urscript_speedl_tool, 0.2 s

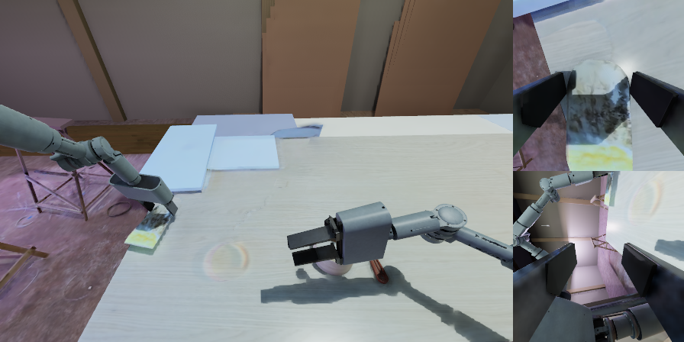R 78 400 248, -97 24 -8, 23 97 4, 60. L -336 532 495, 7 96 27, 97 0 -22, 83. Base. Camera 578, -1 60 80, 100 2 0

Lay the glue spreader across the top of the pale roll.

speedl(in_tool([0.172, -0.060, -0.113, 0.76, 0.55, 0.08]), a=5) # right
rq_move(81) # right
speedl(in_tool([0.000, 0.000, 0.000, 0.00, 0.00, 0.00]), a=5) # left
rq_move(131) # left
set_base([0.000, 0.000, 0.00])
